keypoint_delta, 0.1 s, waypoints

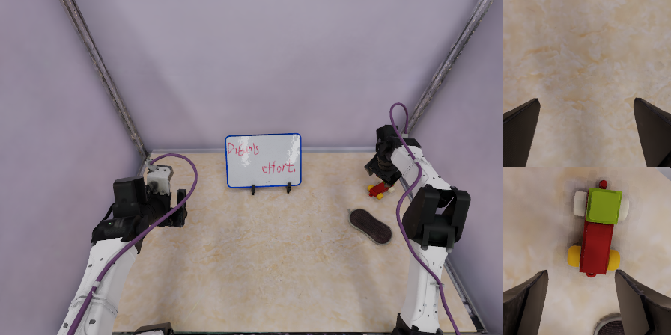R 486 728 576, 45 84 31, 58 -1 -82, 61. L -249 619 373, 12 65 75, 99 0 -16, 87. Camera 813, -1 75 66, 100 1 0

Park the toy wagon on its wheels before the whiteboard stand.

R512497503511495503507496489 L501500503505502497497501501
